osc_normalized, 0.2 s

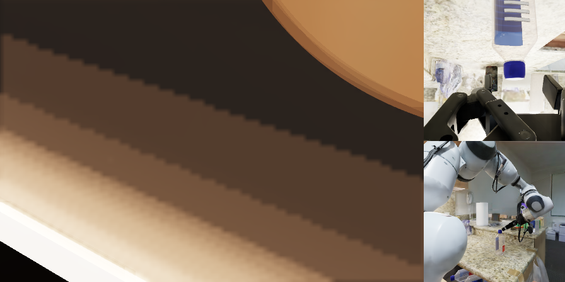R 579 107 194, -15 83 -53, -98 -18 1, 62. Camera -23 871 741, 40 -67 -63, -86 -51 0

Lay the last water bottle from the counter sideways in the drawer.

[-0.009, 0.039, -0.029, 0.000, 0.000, 0.000, -0.42]
